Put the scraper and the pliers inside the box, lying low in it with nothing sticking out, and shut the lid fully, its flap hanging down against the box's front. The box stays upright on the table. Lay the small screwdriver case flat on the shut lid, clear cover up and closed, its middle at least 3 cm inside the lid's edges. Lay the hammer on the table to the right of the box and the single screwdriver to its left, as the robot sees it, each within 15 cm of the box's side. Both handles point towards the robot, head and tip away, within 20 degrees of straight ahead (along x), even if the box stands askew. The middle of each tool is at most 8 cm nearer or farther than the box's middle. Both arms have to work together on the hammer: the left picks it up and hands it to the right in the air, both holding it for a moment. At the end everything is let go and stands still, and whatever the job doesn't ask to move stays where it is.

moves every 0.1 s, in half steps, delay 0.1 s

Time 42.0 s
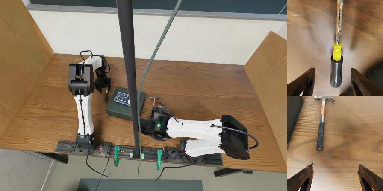C555 R523685330512575565599493489059 L437704390502597477599501511044

R488482501501508514500 L503530490490502499500
R490484501501504510500 L503530490490502499500
R490486501501504508500 L501524492492502499500
R492486501500504506500 L502514496
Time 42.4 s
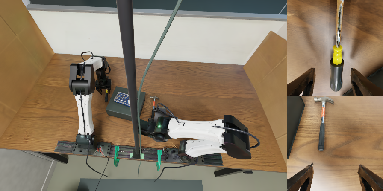C555 R523684330512574566599496487059 L437708389502596473599501510044

R492488501
R496494498
hold
hold
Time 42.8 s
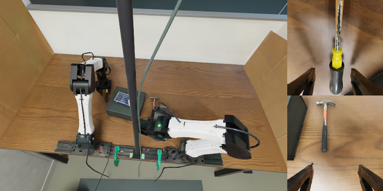C555 R522683330511574566599498486059 L437708389502596473599501510044

hold
hold
L500500500500500500460
L500498500500500500460
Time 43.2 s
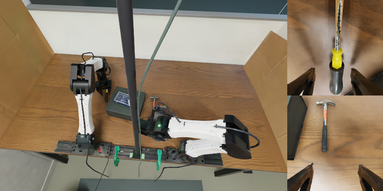C555 R522682330511574566599498486059 L437708389502596473599501510020

L500498500500500500478
L500498500500500500484
L500498502500500500484
L500498502500500500484
